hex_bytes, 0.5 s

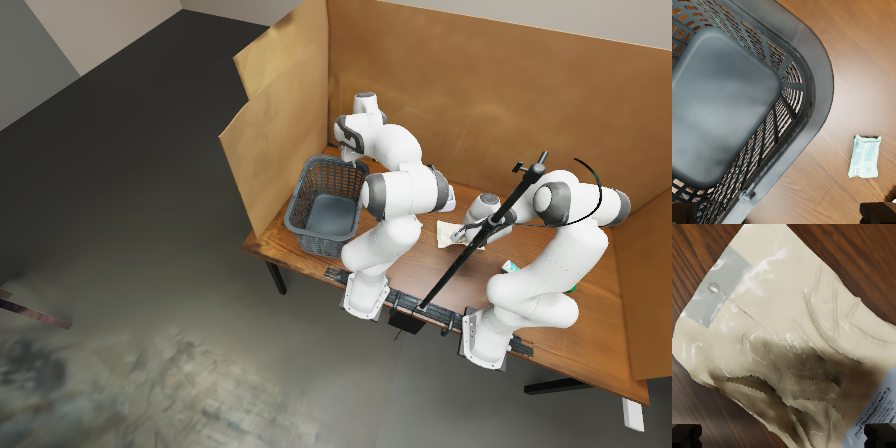R 595 1213 724, 1 100 2, 83 -2 56, 77. L 120 921 905, 7 98 -17, 92 0 39, 77. Camera 1300, 0 84 54, 100 0 0

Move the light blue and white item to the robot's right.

ABD6D7821807804888000800800800800800800000
